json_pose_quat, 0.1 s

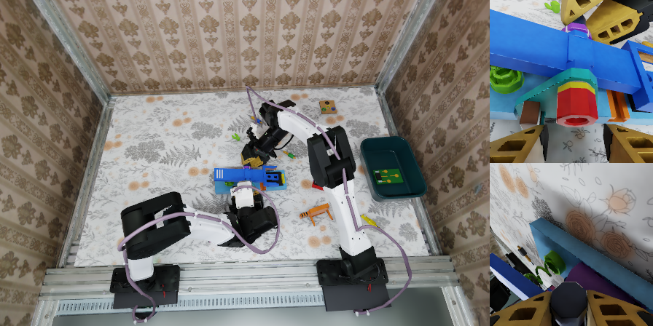R 358 -9 65, -35 66 -67, 1 -71 -70, 21. L 246 -9 52, 88 -7 -48, 3 -98 20, 40. Camera -138 -9 939, 49 1 -87, -3 -100 -2
{"right": {"position": [0.358, -0.009, 0.065], "rotation": [0.374, -0.910, -0.072, 0.164], "gripper": 0.021}, "left": {"position": [0.246, -0.009, 0.052], "rotation": [0.077, 0.856, 0.065, 0.506], "gripper": 0.040}}

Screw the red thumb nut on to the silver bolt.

{"right": {"gripper": 0.018}, "left": {"position": [0.254, -0.018, 0.073], "rotation": [0.178, 0.830, 0.122, 0.514], "gripper": 0.039}}
